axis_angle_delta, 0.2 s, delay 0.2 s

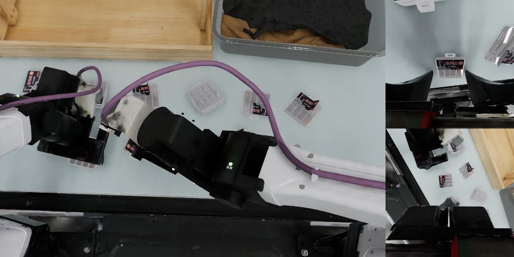R 191 71 144, 47 59 -66, 86 -47 19, 0. L 204 260 18, 18 -5 -98, -22 -98 1, 87. Camera 0 -1 708, 36 1 -93, 1 -100 -1

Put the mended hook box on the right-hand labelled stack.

right position: 0.2 0.3 -0.6; rotation: -0.02 0.01 1.00 0.5
left position: 1.3 -0.3 0.1; rotation: -0.11 -0.98 0.16 3.1; gripper: 8.8
